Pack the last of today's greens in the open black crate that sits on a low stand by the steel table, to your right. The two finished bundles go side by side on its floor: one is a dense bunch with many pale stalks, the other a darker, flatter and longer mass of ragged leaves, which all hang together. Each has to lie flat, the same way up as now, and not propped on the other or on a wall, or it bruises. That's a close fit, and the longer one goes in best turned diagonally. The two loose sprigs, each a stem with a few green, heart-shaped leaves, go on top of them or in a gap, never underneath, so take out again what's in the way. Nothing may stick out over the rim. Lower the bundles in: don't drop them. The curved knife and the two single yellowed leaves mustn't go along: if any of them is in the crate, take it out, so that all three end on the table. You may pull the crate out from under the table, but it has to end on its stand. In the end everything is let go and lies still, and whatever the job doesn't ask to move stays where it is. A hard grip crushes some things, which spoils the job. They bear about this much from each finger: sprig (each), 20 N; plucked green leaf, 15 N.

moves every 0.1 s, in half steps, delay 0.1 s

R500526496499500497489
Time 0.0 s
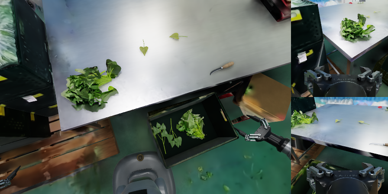C574 R625684274447558562578503563102e628653147 L349685226526560575594502466101e391659108

R500552493497500493489
R498584487495500490491
R495598485496498488500e496486484
R494616482495498485500e497486486
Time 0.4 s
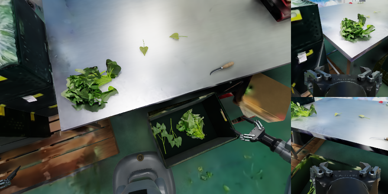C574 R625695273451562561578499563091e627653146 L349685226526560575594502466101e391659108

R495628478491498483500
R492630479491496483500
R492630481490496482500
R493630484490494482500
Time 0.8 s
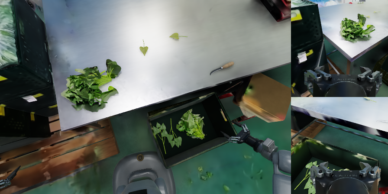C574 R625721269459571557576492564091e627652144 L349685226526560575594502466101e391659108

R492626486488492481500
R496628484487492478500
R497628486486492477500
R498630485485490475500
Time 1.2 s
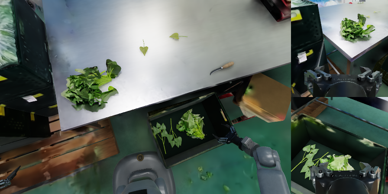C574 R625747266468581549571486569091e630652150 L349685226526560575594502466101e391659108

R499628486483488471500
R501628479479484469500
R502624478477482465500
R507610474476482462500
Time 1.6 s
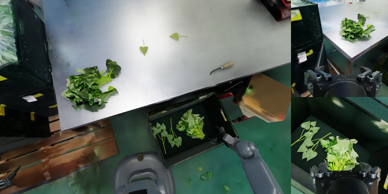C574 R625773263484592535561481577091e634652164 L349685226526560575594502466101e391659108

R508596472478480463500
R508586475479482464500
R509584477481484465500
R504580493488488477500
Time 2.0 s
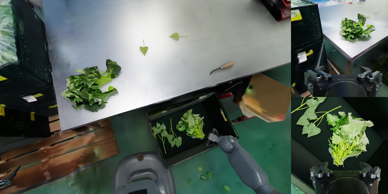C574 R629793257507598519544480587091e635657178 L349685226526560575594502466101e391659108

R502580501493494489500
R509564505497498493500
R508548507
R507524504
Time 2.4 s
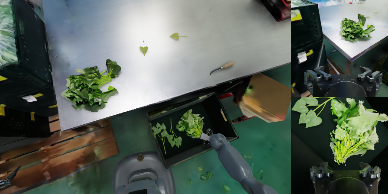C574 R629807256515598515538480590091e630670182 L349685226526560575594502466101e391659108

R502510501
hold
hold
hold
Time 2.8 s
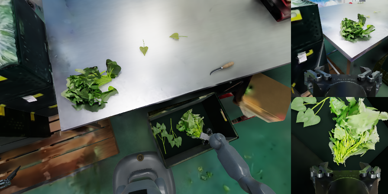C574 R630809257515598515538480590091e628674183 L349685226526560575594502466101e391659108

hold
R502524501495502497500
R504546500491504492500
R506558506494504494500
R511560509
R517560506
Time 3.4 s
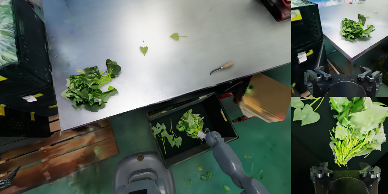C574 R631820258518598511538482591091e623683187 L349685226526560575594502466101e391659108

R517560506
R517560506
R516560508
R517562506
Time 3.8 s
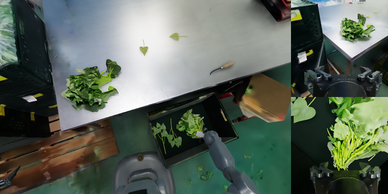C574 R633831259518598511538482591091e616690191 L349685226526560575594502466101e391659108

R517560506
R519552504
R517544503
R506534501
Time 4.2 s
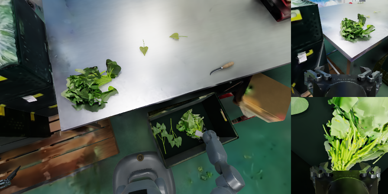C574 R636842260519597511539482590091e607698198 L349685226526560575594502466101e391659108

R497526501
R490514501501500503460
R490506501501500503460
R488504500501500503460
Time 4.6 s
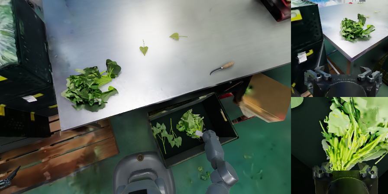C574 R638845260520597511539482590074e603700202 L349685226526560575594502466101e391659108

R488504504502498501460
R489502507502500501460
R489502507502500501460
R489502507502500501460
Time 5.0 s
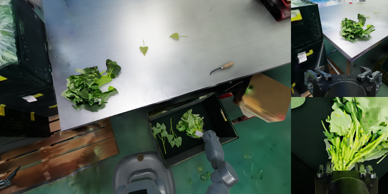C574 R638845259519598510539483590060e603700202 L349685226526560575594502466101e391659108

R490500508503504502490
R491496506502510504490
R491498506504520505490
R494500506506524506490
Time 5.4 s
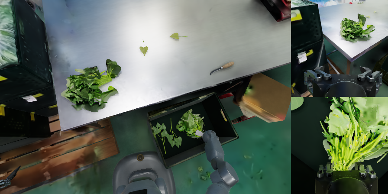C574 R638845259519598510544483588059e603700202 L349685226526560575594502466101e391659108

R495500504506526506490
R497500505505526508490
R494500510506526506490
R492500516506526506490
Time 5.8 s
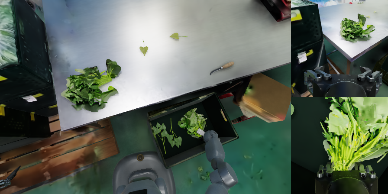C574 R638845259517598508560483578059e602701202 L349685226526560575594502466101e391659108

R489500522506526506490
R489500526507528504490
R487498529509526505490
R485498533509524505490
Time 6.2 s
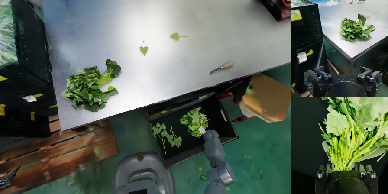C574 R638845259517598507574483565058e600702203 L349685226526560575594502466101e391659108

R486498531509520505490
R489498526507514504490
R495498516503508502490
R494498513
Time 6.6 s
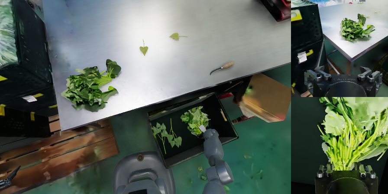C574 R637845262515598508581483556058e598703205 L349685226526560575594502466101e391659108

R494498513
R494498513
R494498513
R494498513
R494498513
R494498513
R494498513504500500523
R494498513504500500523
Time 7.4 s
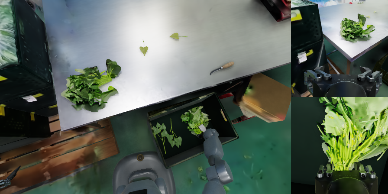C574 R637845262516598508582483555058e598703205 L349685226526560575594502466101e391659108

R496498511502500501521
R499500502500500500507
hold
hold
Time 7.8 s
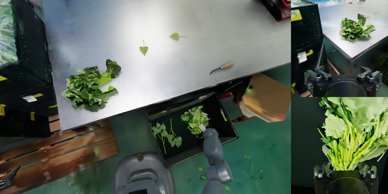C574 R636845264515598509582482555079e598703205 L349685226526560575594502466101e391659108

hold
hold
R500488496
R499474495
R497460498
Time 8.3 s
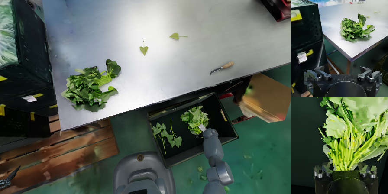C574 R636844264515598509582482555079e600702202 L349685226526560575594502466101e391659108

R491452499
R484430500502500501500
R479410497
R457398509505506510460
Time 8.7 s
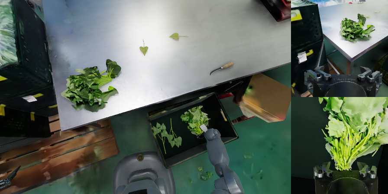C574 R634832262516598509583482554079e607699191 L349685226526560575594502466101e391659108

R434398521510512518460
R430426523514514520460
R432456520512514519475
R431482510509518517487
